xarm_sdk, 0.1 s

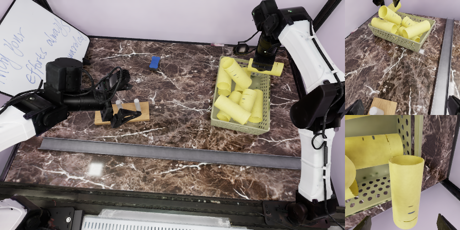R 522 -362 153, 29 -32 -90, 87 -29 38, 72. L 309 106 220, 27 -84 -46, -95 -31 1, 92. Camera 0 5 724, 45 -3 -89, -2 -100 2
right.set_servo_cartesian([521.7, -361.6, 152.6, 156.9, 11.3, 66.6])
right.set_gripper_position(661)
left.set_servo_cartesian([308.9, 105.7, 220.3, 178.7, -62.3, -70.6])
left.set_gripper_position(850)

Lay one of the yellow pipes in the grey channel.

right.set_servo_cartesian([535.5, -373.2, 124.9, 158.5, 10.8, 66.8])
right.set_gripper_position(660)
left.set_servo_cartesian([308.7, 105.7, 220.3, 178.7, -62.3, -70.6])
